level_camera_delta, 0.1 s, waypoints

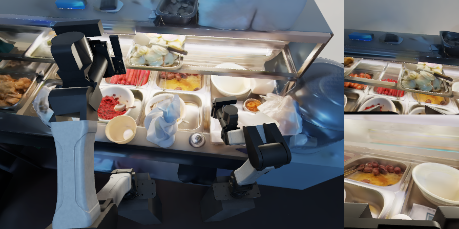R 211 795 576, -12 19 97, 99 -2 13, 33. L -196 370 441, -4 21 98, 100 -2 4, 74. Camera 842, -2 83 55, 100 2 0

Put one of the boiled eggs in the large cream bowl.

R523486535511515503495 L500500500499500500500
